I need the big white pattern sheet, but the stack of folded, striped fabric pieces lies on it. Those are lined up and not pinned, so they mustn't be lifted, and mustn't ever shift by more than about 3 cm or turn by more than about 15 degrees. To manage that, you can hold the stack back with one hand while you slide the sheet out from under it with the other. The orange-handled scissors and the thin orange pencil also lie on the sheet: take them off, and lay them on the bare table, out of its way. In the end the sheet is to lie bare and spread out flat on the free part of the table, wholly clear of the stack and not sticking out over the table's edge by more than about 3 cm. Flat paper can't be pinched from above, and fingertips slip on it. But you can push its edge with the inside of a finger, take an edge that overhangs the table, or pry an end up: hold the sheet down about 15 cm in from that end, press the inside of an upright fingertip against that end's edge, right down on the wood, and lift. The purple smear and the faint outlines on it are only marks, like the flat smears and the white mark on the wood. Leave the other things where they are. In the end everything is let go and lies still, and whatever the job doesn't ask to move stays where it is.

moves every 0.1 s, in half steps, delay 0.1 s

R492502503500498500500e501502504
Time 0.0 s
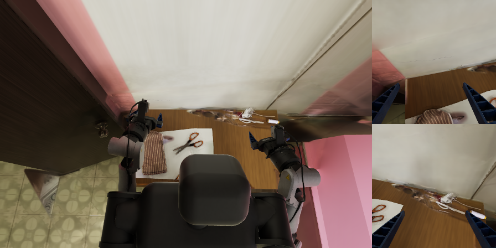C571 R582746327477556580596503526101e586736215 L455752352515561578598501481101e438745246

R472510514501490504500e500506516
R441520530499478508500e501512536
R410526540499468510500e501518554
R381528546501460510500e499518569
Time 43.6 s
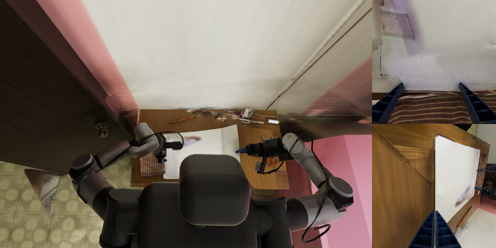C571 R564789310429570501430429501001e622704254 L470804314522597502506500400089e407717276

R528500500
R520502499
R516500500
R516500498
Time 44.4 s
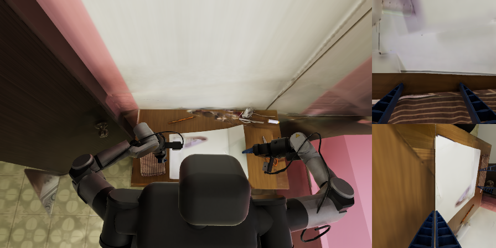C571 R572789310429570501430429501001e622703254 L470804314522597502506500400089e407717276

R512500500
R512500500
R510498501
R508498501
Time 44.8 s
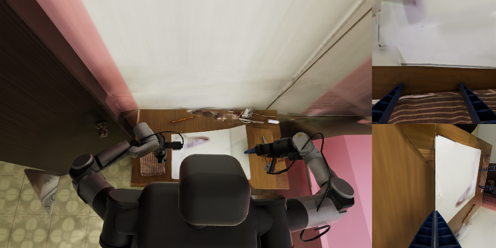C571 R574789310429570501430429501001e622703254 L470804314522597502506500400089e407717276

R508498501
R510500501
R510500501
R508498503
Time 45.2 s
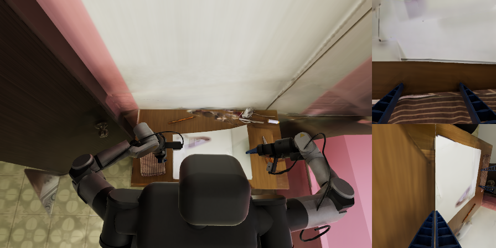C571 R576789309429570501430429501001e622703254 L470804314522597502506500400089e407717276

R508498503
R508498503
R508498503
R506498503
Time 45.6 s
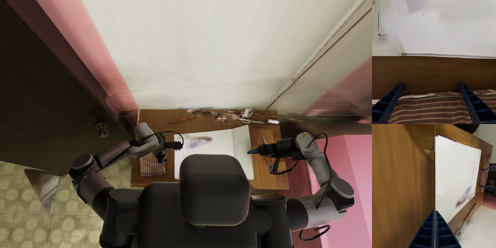C571 R578789309429570501430429501001e622703254 L470804314522597502506500400089e407717276

hold
hold
hold
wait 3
R498500500500500500529
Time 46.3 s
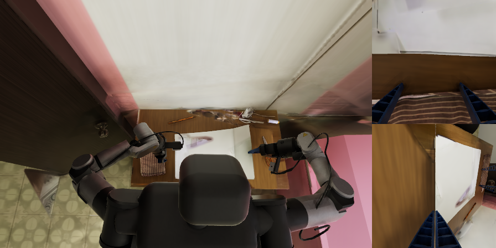C571 R579789310429570501430429501001e622704255 L470804314522597502506500400089e407717276

R498500500500500500529
R500500500500500500520
hold
hold
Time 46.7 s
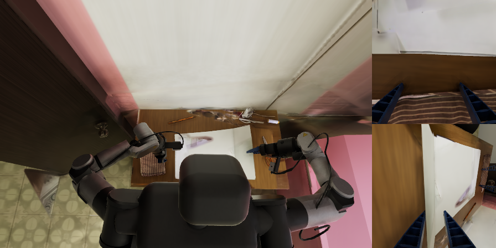C571 R579789310429570501430429501029e622704255 L470804314522597502506500400089e407717276

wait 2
R506508499
R514518500
R520524499
R522524499
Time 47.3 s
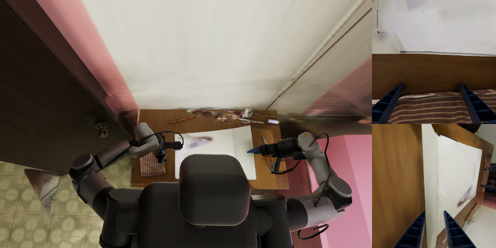C571 R580791310429570501430429501029e621705255 L470804314522597502506500400089e407717276

R516518498
R512520498
R510524499
R510528499 Le497490508
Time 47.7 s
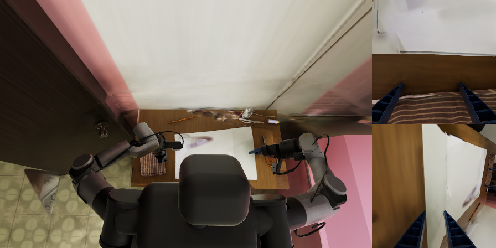C571 R583795310429570501430429501029e619708257 L470804314522597502506500400089e407717276

R510526499 Le497488508
R518516500 L500492500
R526506501 L502486500
R530504500e495494521 L504482499
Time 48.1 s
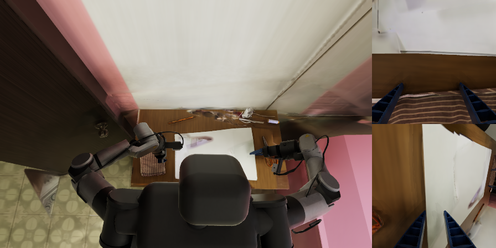C571 R586799310429570501430429501029e616711260 L470803314522598501506500400089e407716277

R530504498e493494523 L504482501
R526504497 L502488502
R518466500500500498521 L502460502
R516430500500500500521 L504428499
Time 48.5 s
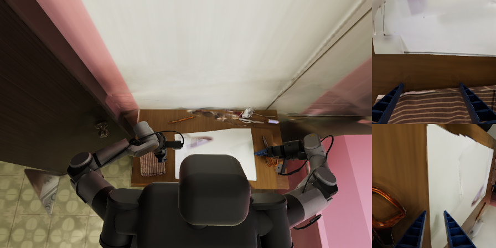C571 R591798310429570501430429501033e616709263 L471799314522598501506500400089e406714278

R510402497502498498540 L507408505e479440527
R495390495500498498532 L504404503e480430529
R495432493500498500518 L501444504
R501484494 L500484502
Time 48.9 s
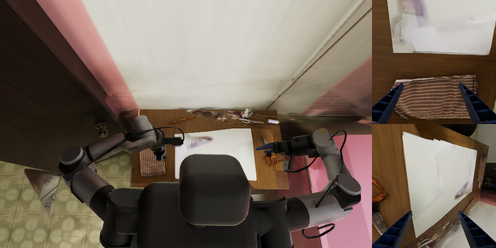C571 R591779311429570501430429500077e624697257 L472782314522597501506500400089e402705282

R501504494
hold
hold
hold
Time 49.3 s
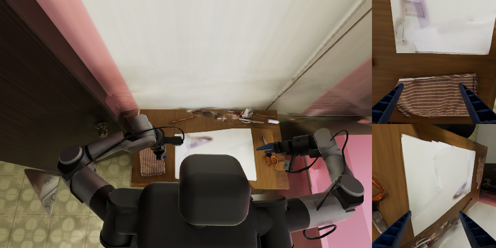C571 R591778310429570501430429500079e625695256 L472781315522597502506500400089e402703282

hold
hold
hold
hold
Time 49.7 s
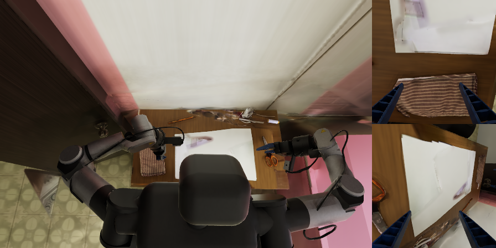C571 R591779310429570501430429500079e625695256 L471781314522597502506500400089e402703282

hold
hold
hold
hold
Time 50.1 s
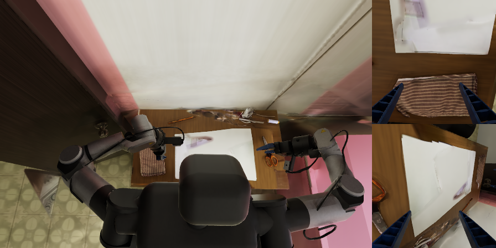C571 R591779310429570501430429501079e625695256 L472781314522597502506500400089e402703282

hold
hold
hold
hold
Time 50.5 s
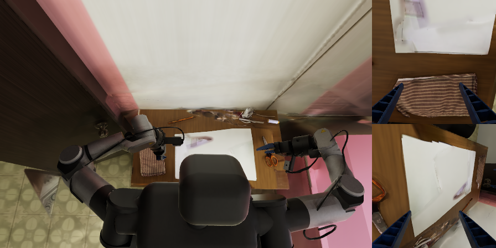C571 R591779310429570501430429500079e625695256 L472781314522597502506500400089e402703282

hold
hold
hold
hold
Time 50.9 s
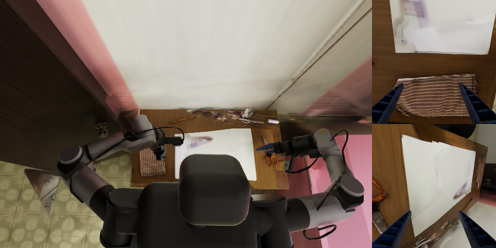C571 R591779310429570501430429500079e625695256 L472781314522597502506500400089e402703282

done
